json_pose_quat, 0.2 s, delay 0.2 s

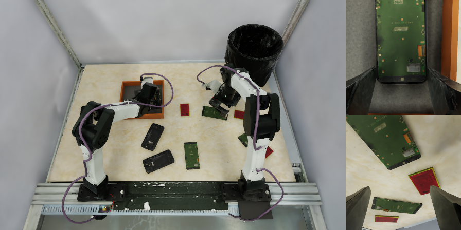R 382 -274 64, 5 5 -100, 76 -65 1, 85. L 448 119 36, 74 1 -67, 4 -100 2, 70. Camera -154 -39 966, 49 4 -87, 1 -100 -4
{"right": {"position": [0.382, -0.274, 0.064], "rotation": [0.011, -0.907, -0.419, -0.033], "gripper": 0.085}, "left": {"position": [0.448, 0.119, 0.036], "rotation": [0.002, 0.913, 0.023, 0.408], "gripper": 0.070}}

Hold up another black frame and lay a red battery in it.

{"right": {"position": [0.393, -0.324, 0.044], "rotation": [0.014, -0.796, -0.606, -0.010], "gripper": 0.086}, "left": {"position": [0.442, 0.126, 0.031], "rotation": [-0.012, 0.916, 0.022, 0.401], "gripper": 0.081}}
